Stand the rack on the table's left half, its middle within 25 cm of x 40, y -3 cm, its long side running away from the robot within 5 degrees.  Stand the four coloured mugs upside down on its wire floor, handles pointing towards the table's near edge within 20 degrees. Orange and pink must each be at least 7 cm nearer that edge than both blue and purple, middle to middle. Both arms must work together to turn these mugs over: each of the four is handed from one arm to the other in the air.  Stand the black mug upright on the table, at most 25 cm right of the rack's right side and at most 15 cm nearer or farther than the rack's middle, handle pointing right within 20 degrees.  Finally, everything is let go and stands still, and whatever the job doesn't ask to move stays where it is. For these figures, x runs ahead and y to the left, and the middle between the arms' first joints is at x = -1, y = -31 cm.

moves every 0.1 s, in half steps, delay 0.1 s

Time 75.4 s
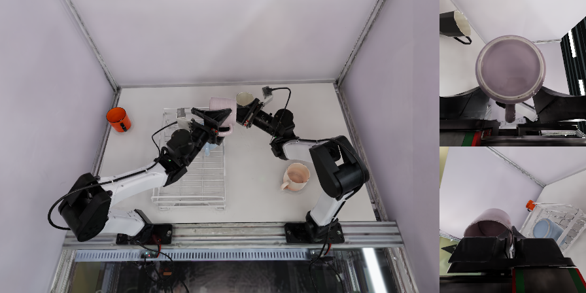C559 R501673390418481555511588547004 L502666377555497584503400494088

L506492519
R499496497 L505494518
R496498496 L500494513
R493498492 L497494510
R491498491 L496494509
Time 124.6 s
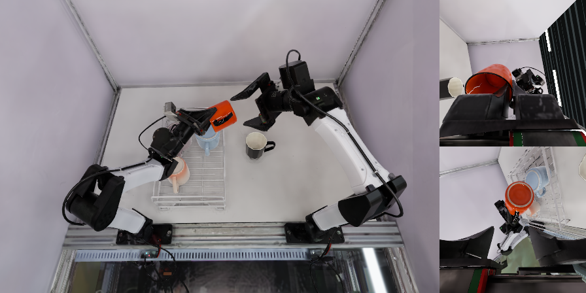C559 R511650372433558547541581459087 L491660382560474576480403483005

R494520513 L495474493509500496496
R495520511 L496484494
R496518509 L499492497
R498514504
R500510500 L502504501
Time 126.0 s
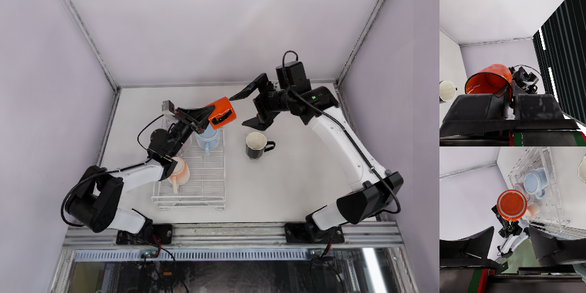C559 R510653374434559547542580457087 L490656381559468574477405478005

R493506505490494502500
R482512513480490504500
R474512516475486505500
R463510515479488507500
R460514514486490506500
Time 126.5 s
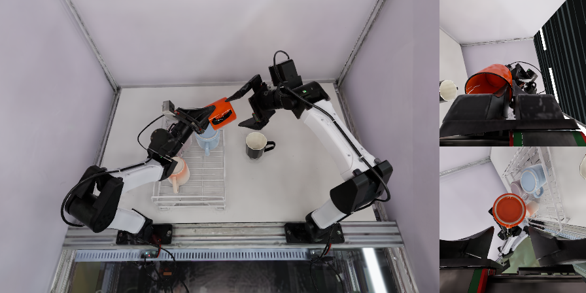C559 R505659378432564537544575451087 L490656381559469574478405479005

R457516510492494507500
R456508512498496508500
R456506512501496507500 L498496499
R462510513 L498494499
R472512515 L498494499
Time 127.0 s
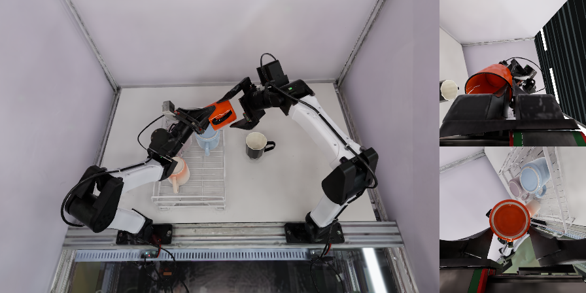C559 R499663380431564533544574449087 L490657381559470575478405479005

R478510513 L498494499
R480512513 L498494499
R483512512 L498494499
R486510511 L501494498
R488510512 L501496498
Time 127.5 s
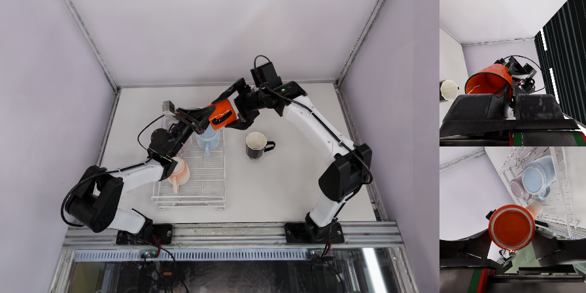C559 R495665381430563533543575450087 L490657381559470575478405479005

R486510511 L501496498
R489508508
R492506507
R496504504
R497504505
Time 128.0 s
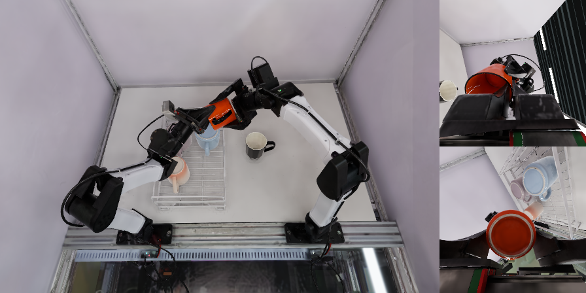C559 R494666382430563533543575450087 L490656381559469574478405478005

R498504504
R498504504500502500460
R498504504500502500460
R499504502500500500460
R499502502500500500460
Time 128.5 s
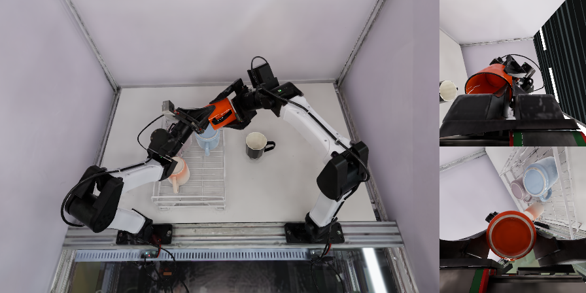C559 R494667382430563533543575450086 L490656381559469574478405478005

R499502502500502500460
hold
hold
hold
hold
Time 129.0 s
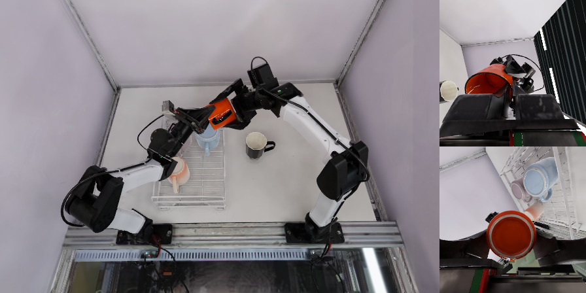C559 R494667383429562534543575450086 L490656381559469575478405478005

hold
L500498500500500500538
L500498500500500500538
L501500498498500499532
R501484498 L504516502494500504500
R499484497 L503516504494500504500
R499484497 L503516504494500504500
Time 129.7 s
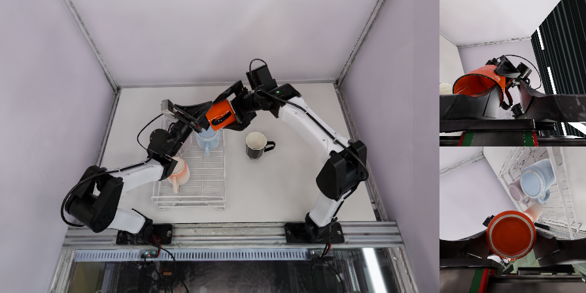C559 R494669383431564534543574448086 L489654381558466574476406476042

R499484497 L503516504494500504500
R508482502504496502490 L497518501494500504500
R516480504504496502490 L491520500494500504500
R528478507504496500490 L475526492494500504500
R537476507508494497490 L458530486494500504500
R537482503512494488490 L436534477496500504500
R529486496519492480490 L419532475
R512498481523490471490 L410518475
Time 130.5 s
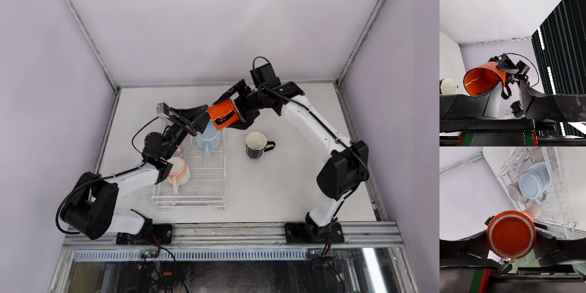C559 R497669383432565533545573449086 L484656378559468574477405477043

R503508472524490465490 L410506471
R494504472525492468490 L430508474494506504500
R489498472526492470490 L436520480487508507540
R493494479528494471490 L440530486480510508540
R497492483530494470490 L433532491477508506535
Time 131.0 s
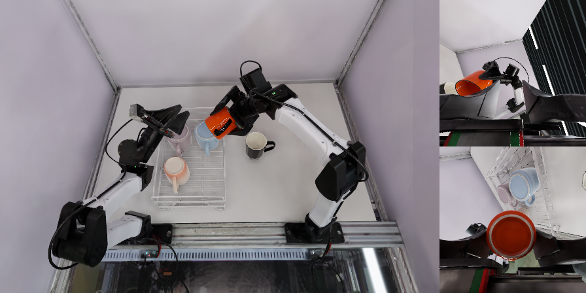C559 R495675377444575535563566459086 L464646372556460573476408468081

R494494477533494465490 L437530491477508506507
R489498472536492460490 L447530494476510504505
R486500469539492457490 L470538501476510504500
R487502471540492455490 L490540506479510503500
R490508479541494453490 L502538510481508502500
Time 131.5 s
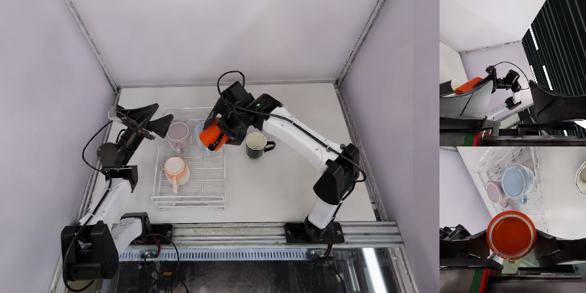C559 R490680369457580541578556472086 L454645370557462573477407470087

R493512483540496451490 L501534512484504501500
R491518487541496449490 L497532514484502501500
R491522487540498446490 L496532516484500501500
R494522486540498446490 L495528515487500500500
R495518487541498444490 L496522513489498499500
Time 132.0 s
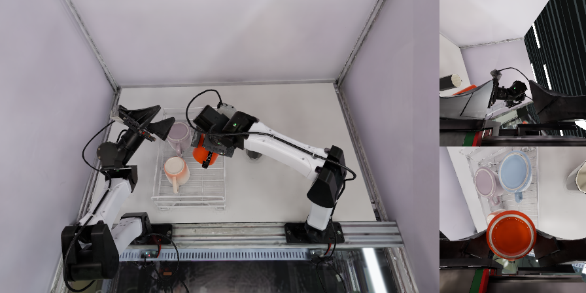C559 R482687359476581554594534490086 L455647369560466573476406476087

R499516488543498445490 L496516509494498499500
R502514492543498445490 L498510504
R513506502537502456490 L499506502
R521504512531504464490 L499506502
R526502520527506473490 L497504501
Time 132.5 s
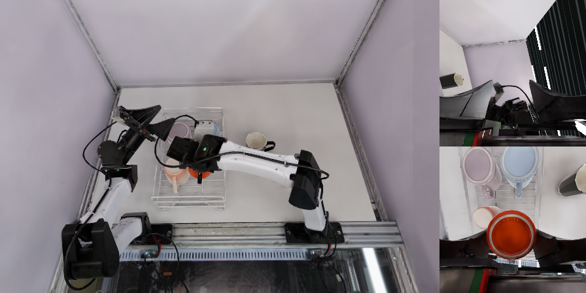C559 R476694351490576564599512500086 L454649371560468574476405479087

R525498521525506477490
R522502520524506478490 L498496499
R521504517521504479490 L498494499
R520506514518504482490 L498494499
R523506516516504486490 L498494499
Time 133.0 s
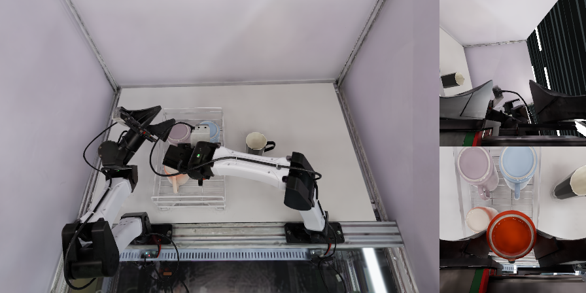C559 R476697351495573568600505501086 L454650371560469574476405480087

R524510519516506486490 L498496499
R526514520516506486490 L500496500
R524510519515506487490
R522504520515506487490
R520498519514504489490
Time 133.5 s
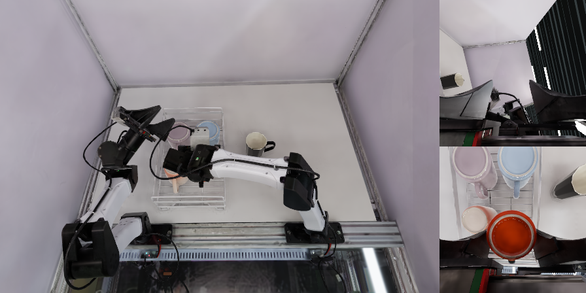C559 R477700351497573569600503501086 L454649371559468574476405478088

R520496519514504489490
R520496519514504489490
R522496518515504487490
R522496515514504489490
R518496513512504490490
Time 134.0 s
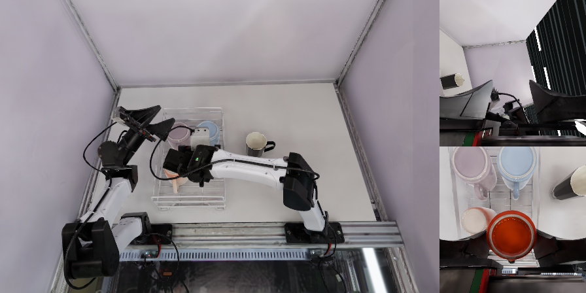C559 R478700352498571571600502500086 L454649371559468574476405478088

R513496509508502493490
R508496506504502496490
R506498501
R505500498
R504502497
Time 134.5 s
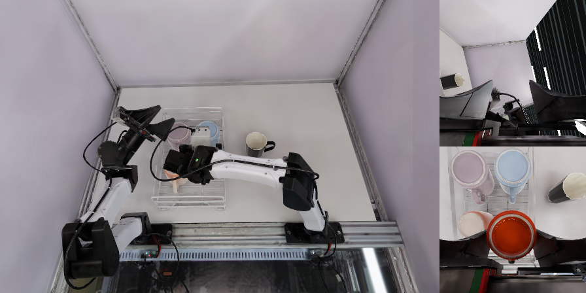C559 R479699354501568574600500499086 L454649371559468574476405478088

hold
hold
hold
hold
hold
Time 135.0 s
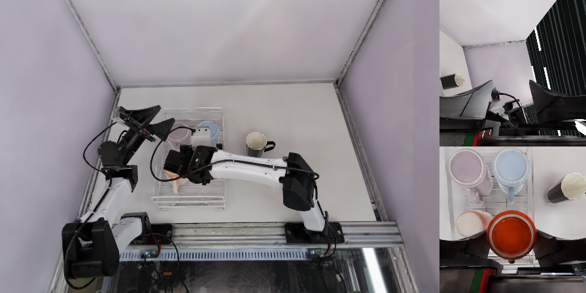C559 R480700354502568573600498499086 L454649371559468574476405478088

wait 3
R499512497499498502490
R500524496497494501490
R500550496497494501490
R499562497496494503490
R492556498496494507490
R485542499499494511490
R482532500498494513490
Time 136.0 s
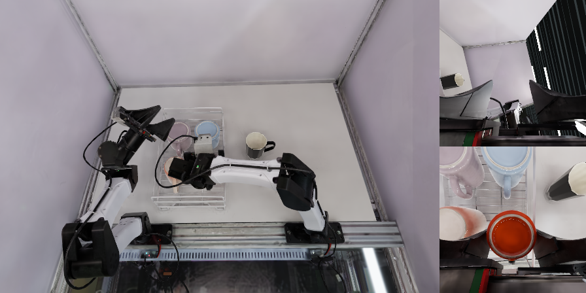C559 R482712353504569572600493501086 L454649371559468574476405478088

R484526501499496511490
R484522501499496511490
R487518500498496508490
R489520499498496508490
R492516498497498505490
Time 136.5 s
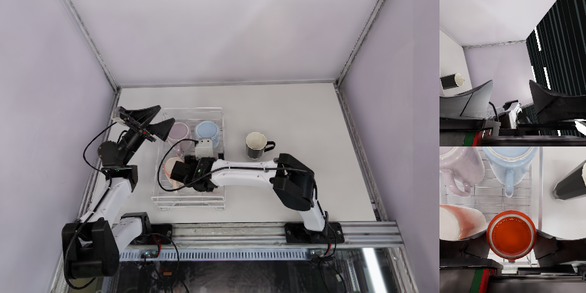C559 R481715353502568573600496501086 L454649371559468574476405478088

R492520498497498505490
R492520498497498505490
R492522498497498505490
R495520497
R495516497
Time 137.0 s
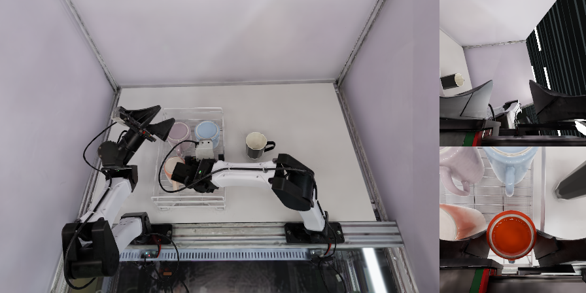C559 R481717353501568573600497501086 L454649371559468574476405478088

R494512499
R495510497
R495510497
R495510497
R495510497
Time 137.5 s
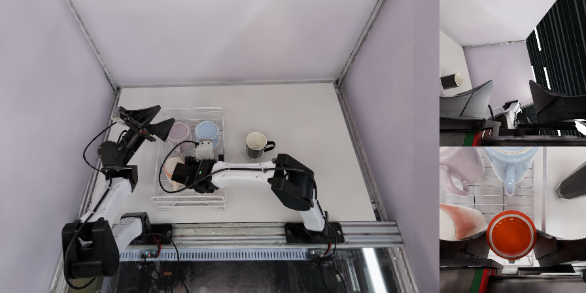C559 R481718353500568573600498501086 L454649371559468574476405478088

R496506498
R496506498
R498506499
R499506497
R499506497
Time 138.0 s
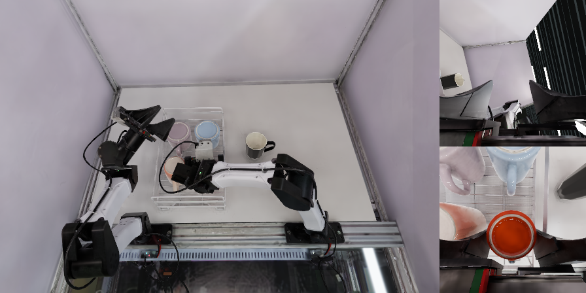C559 R480718353500568573600498503086 L454649371559468574476405478088

R500506496
R500506496
R499504497
R500504496
R500504496
R498504495497500501514
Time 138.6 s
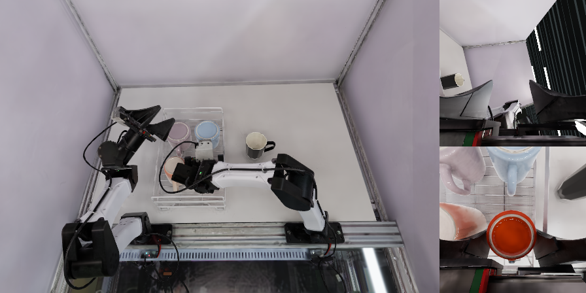C559 R480719353499568573600498503086 L454649371559468574476405478088

R499504497
hold
hold
R502494505
R504494506
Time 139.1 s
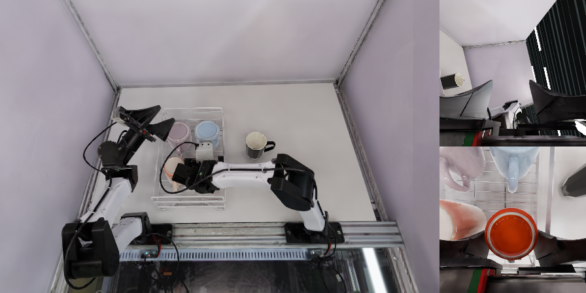C559 R480720352498570571600500503087 L454649371559468574476405478088

R504486504
R504478504
R504460500
R504442497
R503416495
R501398489
R504386484
R508380479
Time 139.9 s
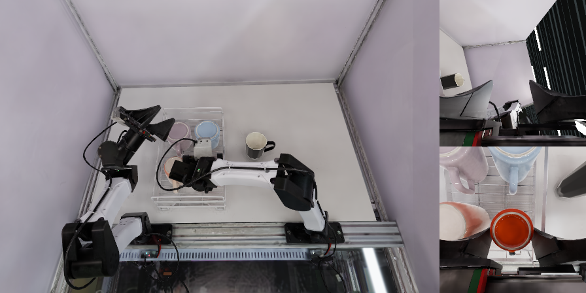C559 R479713351499571571600499502087 L454649371559468574476405478088

R520376478
R533378478
R564380478
R590382476
R600394478
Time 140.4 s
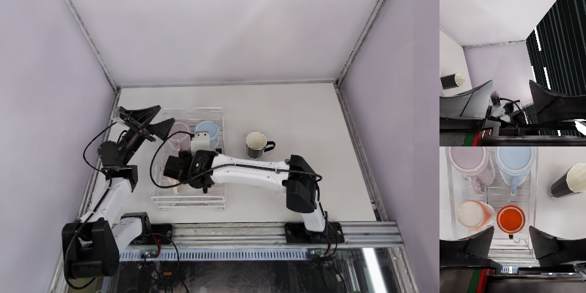C559 R481696347498571570600500503087 L454649371559468574476405478088

R598416482506500496500
R588448484504500491500
R575470488504500488500
R563480491504500488500
R552480494504500491500
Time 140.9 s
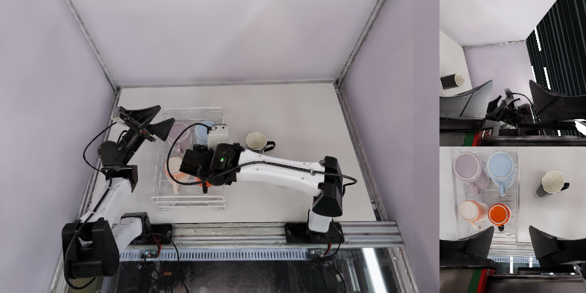C559 R493686344497571571600502502087 L454649371559468574476405478088

R546476496504500493500
R544474497505500494500
R544476497505500494500
R544478497505500494500
R544476497505500494500
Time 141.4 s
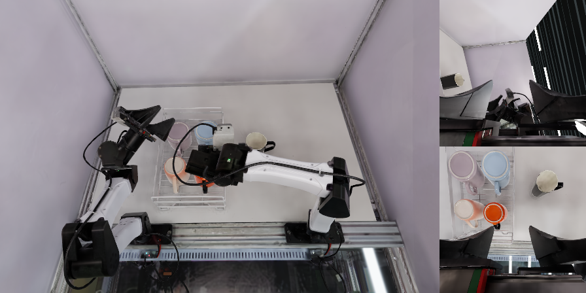C559 R497684343497571571600502502087 L454649371559468574476405478088

R543476499505500494500
R538480499505500494500
R533484501504500493500
R529486501504498493500
R526488502504500493500
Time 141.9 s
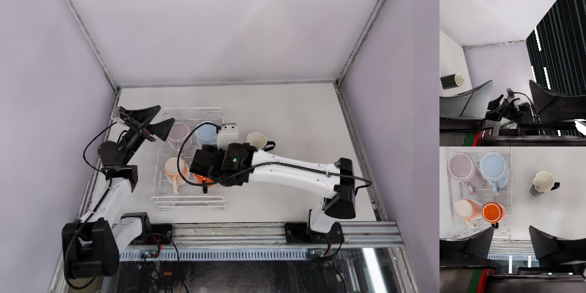C559 R499683342497571571600502502087 L454649371559468574476405478088

R526488502504498493500
R524488501504498493500
R524488501505498494500
R517490502505498494500
R512494504504498496500
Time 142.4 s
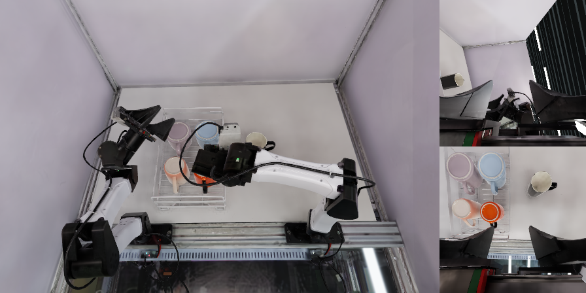C559 R501681342498570571600501502087 L454649371559468574476405478088

R504498504
hold
hold
hold
hold
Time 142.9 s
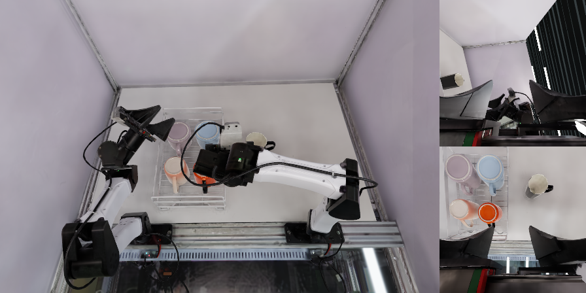C559 R502681342498569572600499503087 L454649371559468574476405478088

hold
hold
hold
hold
hold
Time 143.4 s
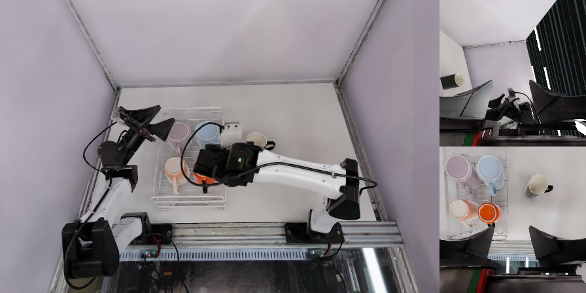C559 R502681342498569572600499503087 L454649371559468574476405478088

hold
hold
hold
hold
hold
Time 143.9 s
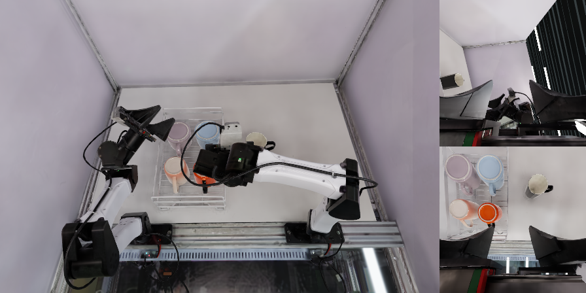C559 R502681342498569572600499503087 L454649371559468574476405478088

hold
hold
hold
hold
hold
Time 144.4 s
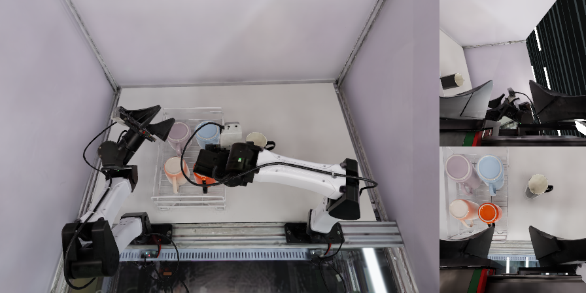C559 R502681342498569572600499503087 L454649371559468574476405478088

done
